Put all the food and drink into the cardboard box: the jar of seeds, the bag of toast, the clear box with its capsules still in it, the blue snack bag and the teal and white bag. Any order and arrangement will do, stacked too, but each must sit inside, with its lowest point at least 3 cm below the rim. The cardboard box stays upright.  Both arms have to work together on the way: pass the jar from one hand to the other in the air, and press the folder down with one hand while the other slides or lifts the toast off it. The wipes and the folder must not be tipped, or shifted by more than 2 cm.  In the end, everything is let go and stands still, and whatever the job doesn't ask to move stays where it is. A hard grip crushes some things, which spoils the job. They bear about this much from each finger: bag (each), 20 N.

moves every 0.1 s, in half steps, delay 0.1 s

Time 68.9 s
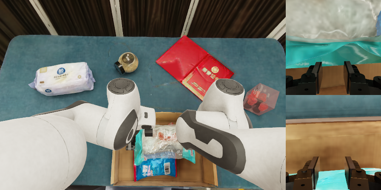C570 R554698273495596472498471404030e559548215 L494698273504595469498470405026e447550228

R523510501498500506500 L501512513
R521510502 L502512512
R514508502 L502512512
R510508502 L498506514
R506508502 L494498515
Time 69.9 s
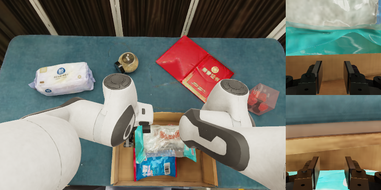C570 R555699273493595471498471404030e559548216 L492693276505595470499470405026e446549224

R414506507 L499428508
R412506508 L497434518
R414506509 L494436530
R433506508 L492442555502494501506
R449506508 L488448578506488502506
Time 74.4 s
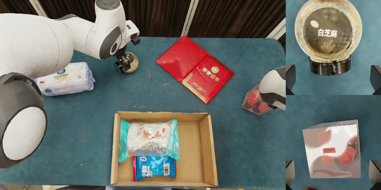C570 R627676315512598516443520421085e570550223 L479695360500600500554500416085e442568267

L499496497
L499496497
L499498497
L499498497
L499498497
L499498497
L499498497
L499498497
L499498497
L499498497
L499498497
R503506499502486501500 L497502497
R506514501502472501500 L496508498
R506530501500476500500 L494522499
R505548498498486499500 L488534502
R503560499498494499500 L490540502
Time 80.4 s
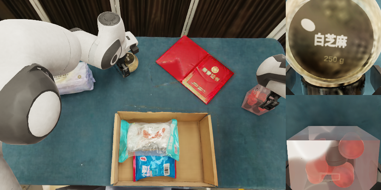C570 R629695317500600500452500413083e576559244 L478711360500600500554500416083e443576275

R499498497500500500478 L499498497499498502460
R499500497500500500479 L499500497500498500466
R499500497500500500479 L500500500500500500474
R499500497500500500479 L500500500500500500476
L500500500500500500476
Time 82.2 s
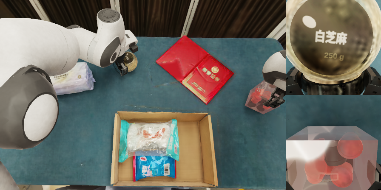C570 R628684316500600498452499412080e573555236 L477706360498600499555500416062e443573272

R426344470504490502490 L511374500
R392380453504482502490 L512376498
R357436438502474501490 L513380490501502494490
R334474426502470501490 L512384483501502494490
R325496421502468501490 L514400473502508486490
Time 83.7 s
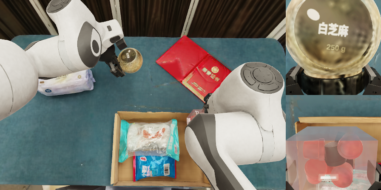C570 R553664282502600498498498400080e560553175 L483670339534594501533489406062e439552239

R487606505505502504490 L514460441521526466490
R490610513 L515458439521526466490
R490612518 L516456437520526463490
R489594519 L515456439520526463490
R491578520 L514454441518526462490
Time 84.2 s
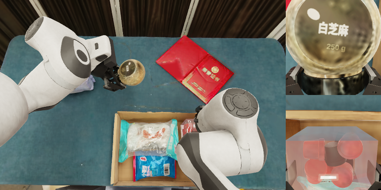C570 R552682280501600500499500400080e560550185 L486667325554584502516492402062e440549227

R491560522 L514456452519522467490
R492548523 L517458461517518470490
R492534523 L515464476515514476490
R493524521 L514466487513510480490
R494516524 L513470499511506485490
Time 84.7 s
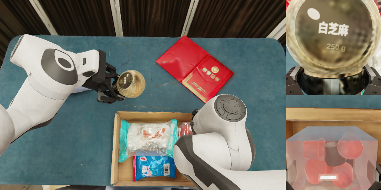C570 R552692279501600499499499400080e559548199 L487664315567575499503496400062e440548219

R494508524 L511472509509504489490
R494506524 L512474514508502491490
R494504524 L513474516508502491490
R494504524 L513476516508502491490
R496504520 L513476516508500491490
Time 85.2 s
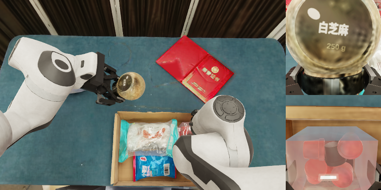C570 R551693280501600500499500400080e559547201 L487663313568573498501497400062e440548218

R500502515 L509478515507500494490
R502502510 L506482511
R502500505 L505488509
L502494505
hold
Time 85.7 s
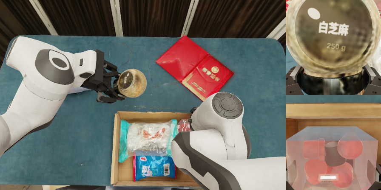C570 R551694282500600500497500400080e558547204 L488660315570571501501501400062e440548217

L499504502
L499504502
L499504502
L499504502
L499504502
L499504502
L499504502
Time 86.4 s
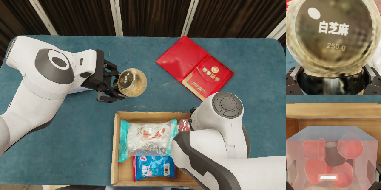C570 R551694282500600500498500400080e558547204 L488660315570571501501501400062e440548217

L500504500
L500504500
hold
hold
hold
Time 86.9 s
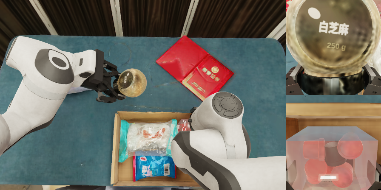C570 R551694283500600500498500400080e558547204 L488660315570571501501500400062e440548217

hold
R502500496
R502500496
R502500496498500499514
R502500496498500499505
R501500498500500500505
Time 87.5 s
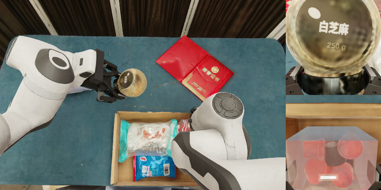C570 R551694282500600500498500400082e558547204 L488660315570571501501500400062e440548217

hold
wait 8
R500494500
R500488500
R500474500
R502458501
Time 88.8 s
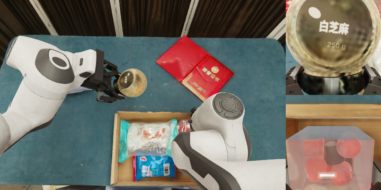C570 R551693282500600500498500400085e558547202 L488660315570571501501500400062e440548217

R501436503
R500420504
R493426512502492505500
R487440516505486509500
R470442529507470518500
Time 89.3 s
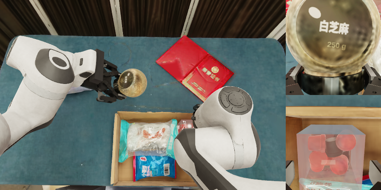C570 R551683282500600500500500400085e559549190 L488660315570571501501500400062e440548217

R453440539509456525500
R439432550510446533500
R432424558513440536500
R430420561513436536500
R430420561513434536500
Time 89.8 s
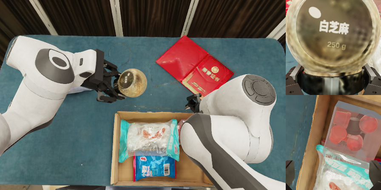C570 R544672289482598505528510405085e566550185 L488660315570571501501500400062e440548217

R430422561513434536500
R432422562513434536500
R436426564513434536500
R437430566513434536500
R440434570512434533500
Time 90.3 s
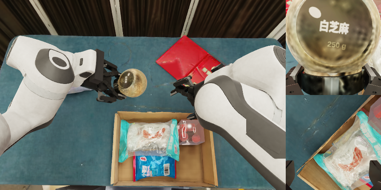C570 R532656298456590503560532427085e574551189 L488660315570571501501500400062e440548217

R440438574511434531500
R441440577512434529500
R442444580512436529500
R445450578512436527500
R448458576512434527500
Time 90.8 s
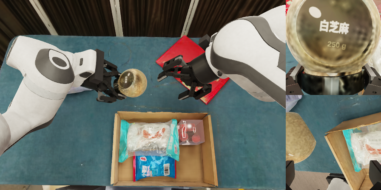C570 R521640306436576489573555460085e575549202 L488660315570571501501500400062e440548217

R454470572513434525500
R457480569513436525500
R460492568510448517500
R459498570507460509500
R466518559504476502500
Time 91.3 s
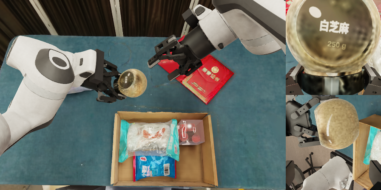C570 R513630314429564471568573495085e564549220 L488660315570571501501500400062e440548217

R473534547500486496500
R484536532499492493500
R491532522497496492500
R493522517496498494500
R494518515496498494500
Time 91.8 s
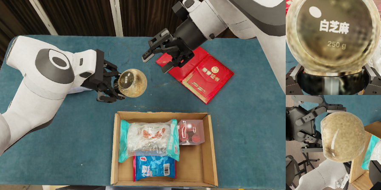C570 R510632319430563467566575502085e557551228 L488660315570571501501500400062e440548217

R494516513496498494500
R494518513496498494500
R494518513496500494500
R495516511
R497508507
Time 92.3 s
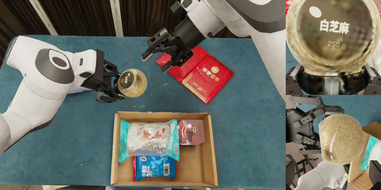C570 R510633321431564465568574502085e555551230 L488660315570571501501500400062e440548217

hold
R500496500
R501494498
R502494496
R500496496
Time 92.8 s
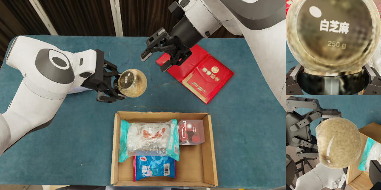C570 R509634322432565465569573501085e553552232 L488660315570571501501500400062e440548217

R498496495
R498496495
R498496495
R498496495
R498496495
R500498496
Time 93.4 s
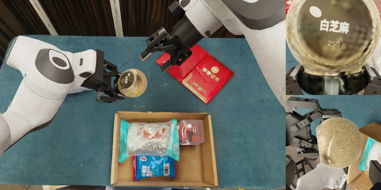C570 R509634322432564465569573501085e554552232 L488660315570571501501500400062e440548217

R500500496
R500502496
R500504496
R500504496
hold
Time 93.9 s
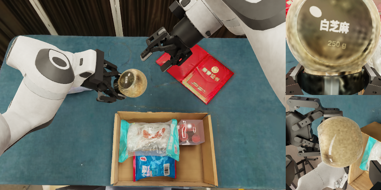C570 R509634321432564465568573500085e554552231 L488660315570571501501500400062e440548217

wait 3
R503502503
R501514503504498506500
R500524500503498512500
R493548497508496523500
R487568494508496532500
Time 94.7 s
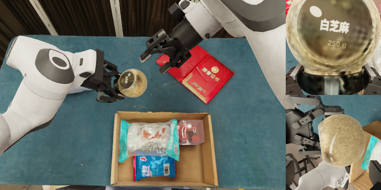C570 R508635320430562464566575501085e554552231 L488660315570571501501500400062e440548217

R479574493507498525500
R470572494504498515500
R461560494506498507500
R455548494505498504500
R460538496506498502500
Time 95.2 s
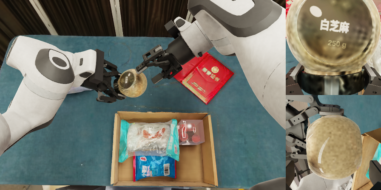C570 R503645316424554464557582502085e552553234 L488660315570571501501500400062e440548217

R467534497
R476528501
R483524504
R490518509
R495514511
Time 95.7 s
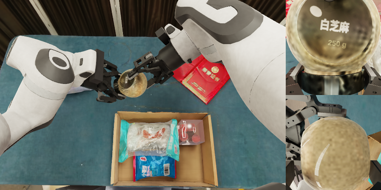C570 R498648313424554464557582503085e551553233 L488660315570571501501500400062e440548217

R497512512506500502462
R499512513506500502462
R500512511506500502465
R497508507504500502474
R495506507502500501479 L505498498
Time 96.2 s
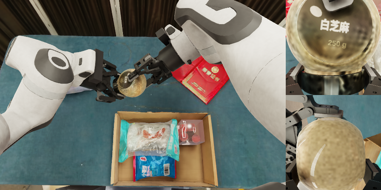C570 R498650314423554465557582504068e551553234 L487660316570571501501501400062e440548217

R496504505502500501479 L508498497
R496504505500500500479 L508498497
R496504505 L508498497
R498502506 L508498497
R498502506 L508496497
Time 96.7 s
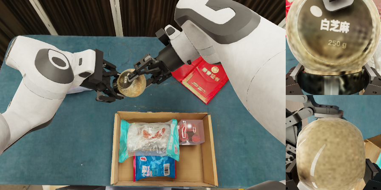C570 R498650314423554466556583504068e550553234 L487661316570572501501501400062e440548217

R498500506 L508496497
R498500506 L508494497
R498500506 L508494497
R498500506 L508494497
R498500506 L508494497
R498500506 L508494497
R498500506 L508494497
R498500506 L508494497
R498500506 L508494497
R498500506 L508494497
R498500506 L508494497
R498500506 L508494497499502497524
R498500506 L508494497499502497524
R498500506 L508494497499502497524
R498496504 L505498498499500497516
R500492504 L502500496498500499508
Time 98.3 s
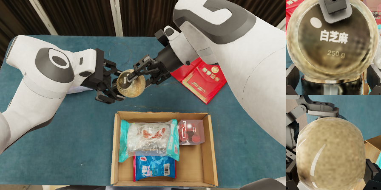C570 R497652314423554465556582504068e550553235 L488660316570571500500500400081e440548217

R503486503 L497504497
R503484503 L496504498
R503484503 L496506498
R503486503 L495506496
R504486502 L495508496
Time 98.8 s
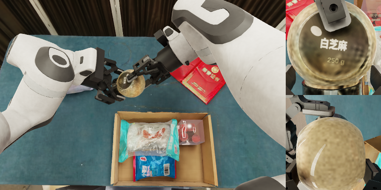C570 R497652315424555466557582504068e549554235 L489659316571571500500500400085e440548217

R504488500 L496508494
R503490499 L498508495
R503492497 L485498494
R502494496 L472490494
R502496494 L440466494
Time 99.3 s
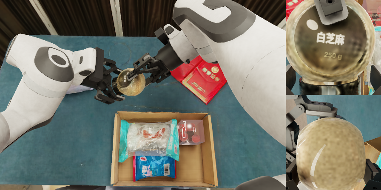C570 R497650316423554466556582505068e549554235 L488659316571570500501500400085e439548217

R501500494 L407444495
R512506477498500495490 L377428497
R523510462498498488490 L360420501
R552518424498500473490 L373428502
R575524395500502459490 L389438500
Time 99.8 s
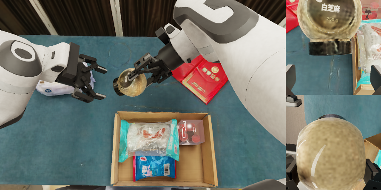C570 R499650314426557465559580504068e551553232 L471651315572570499501499400085e438547213

R591524365502504449490 L421456501
R592520346503504447490 L445468502
R592518337506504446490 L469480502
R592520337506506446490 L481486503
R595522340508506445490 L486490503
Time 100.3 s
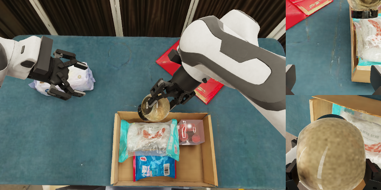C570 R518655293450578462584555501068e567549213 L459646315572570500502499400085e437547210

R598526344508506445490 L486490503
R600528349511504444490 L486490503
R601530350509504443490 L486490503
R596540356508502445490 L488490503
R593550366508502447490 L492492503
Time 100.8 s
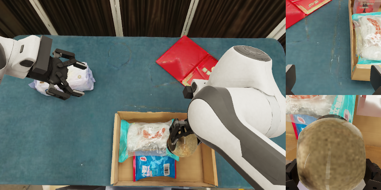C570 R537659265481591462598520498068e578553184 L459645315571570500501499400085e437547210

R564574406509500463490 L496496500
R540594441509498480490
R518608473508498491490
R508614492506496496490
R506614501503496497490
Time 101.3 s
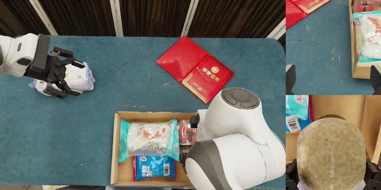C570 R547672250497594465600501496068e579558171 L458644315571571500500500400085e437547209

R507612505495494496490
R507582503499494497490
R504568502499492497490e659526621
R502562501501492498490e701558606
R497554503504492500490e700564592
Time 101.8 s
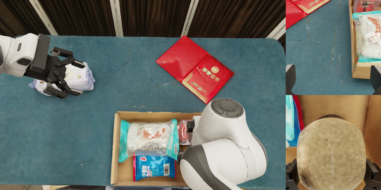C570 R548687250499593464600499496068e579553184 L458644315571571500500500400085e437547209

R486554503505494504490e672558587
R477548499504494506490e628550572
R473538497504494506490e580534556
R476522501504494506490
R482510506505494504490
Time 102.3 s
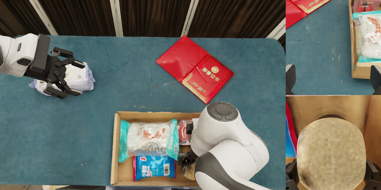C570 R549694250500593464600499496068e600559195 L458644315571571500500500400085e437547209

R488504508506494502490
R490504509506494502490
R490504509506494502490
R488502508506494502490
R489502504
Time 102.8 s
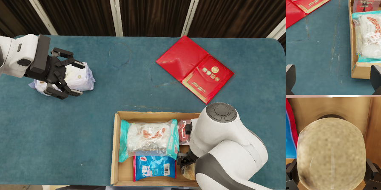C570 R548695250500593464600499497068e602560197 L458644315571571500500500400085e437547209

R493502501
R496502500e497498501
Re494496499
hold
R500500496
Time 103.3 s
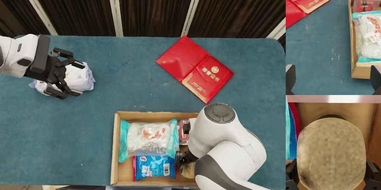C570 R547695251499594466600500499068e603561197 L458644315571571500500500400085e437547209

R500500496
R500500496e494496499
R501500498498500499514
R501500498500500500511
R501500498500502500511
R501500498500502500505
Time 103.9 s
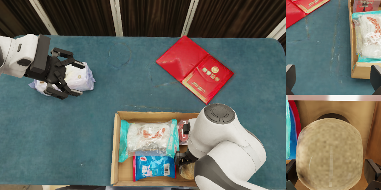C570 R547695251499594466600500499076e603561197 L458644315571571500500500400085e437547209

Re497498501
R503502497e495496502
R504502495e494496504
R504502495
R504502495e492494503
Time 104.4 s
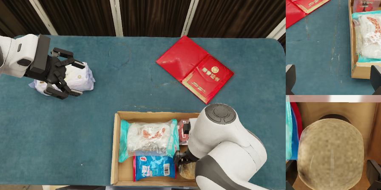C570 R547695251499594466600501498079e604561197 L458644315571571500500500400085e437547209

Re492494503
Re492494503
Re492494503
Re492494503
R499494502e497498497
R498488504e504504491
R499472506
R500456511
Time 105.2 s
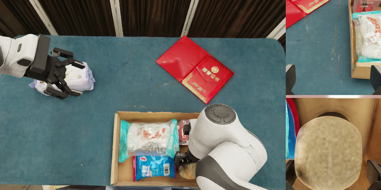C570 R547695250499594466600500498079e605562196 L458644315571571500500500400085e437547209

R500444515
R499438517
R497408523
R496380529
R480364557507502505500
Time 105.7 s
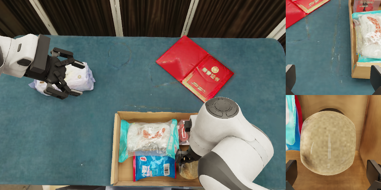C570 R548685252502594465600498500079e609566191 L458644315571571500500500400085e437547209

R468360580513502506500
R453376600518502503500
R440392609521500502500
R439414602518500499505
R443430591514500497505
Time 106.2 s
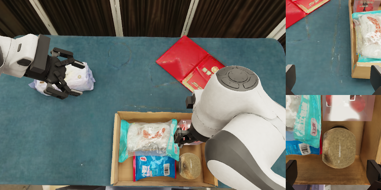C570 R542663268499597477600501498080e613570189 L458644315571571500500500400085e437547209

R455452570510500498500
R464468554505500498500
R473484536
R479492524
R480496515
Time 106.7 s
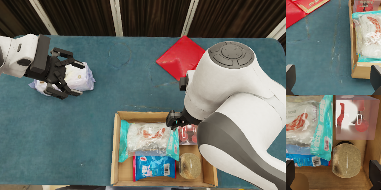C570 R538655277500598482600500498084e610566196 L458644315571571500500500400085e437547209

R480498511
R480498511
R480496511
R485498511
R490498509
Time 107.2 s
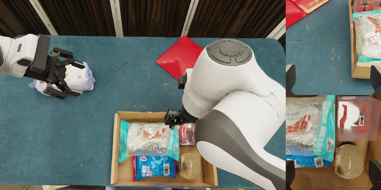C570 R536655278499598482600501497084e609565197 L458644315571571500500500400085e437547209

R496500505
hold
hold
hold
hold
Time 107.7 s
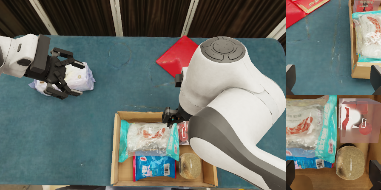C570 R535655279500598482600499498084e606563198 L458644315571571500500500400085e437547209

hold
hold
hold
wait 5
R503502497
R503502497
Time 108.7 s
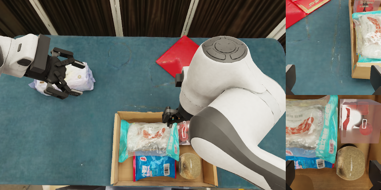C570 R535654280499598483600500498084e606563198 L458644315571571500501500400085e437547209

R502504496
R502504496
R502504496
hold
hold
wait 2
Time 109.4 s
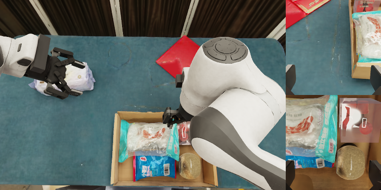C570 R535655279499598482600500498084e607563198 L458644315571571500501500400085e437547209

hold
hold
hold
hold
hold
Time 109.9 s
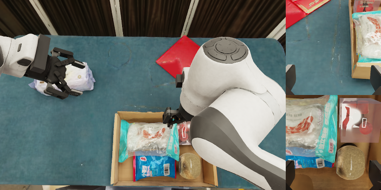C570 R535655279499598482600500498084e607563198 L458644315571571500501500400085e437547209

hold
hold
hold
hold
hold
